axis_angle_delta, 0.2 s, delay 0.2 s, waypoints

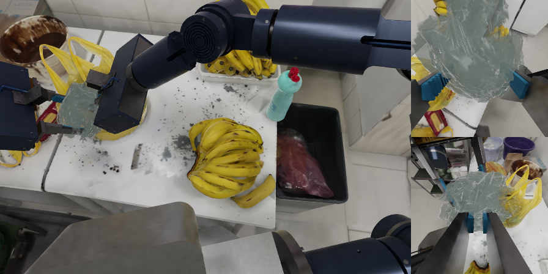R 397 109 339, 23 70 -67, 95 -31 1, 9. L 393 155 317, 12 -66 -74, -98 -18 0, 69. Camera 54 -53 818, 43 -9 -90, -20 -98 0

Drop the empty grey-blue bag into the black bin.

right position: 0.0 -0.1 0.1; rotation: -0.54 0.69 -0.49 0.6; gripper: 0.0
left position: -0.4 3.1 4.0; rotation: 0.31 0.25 0.92 0.6; gripper: 9.2
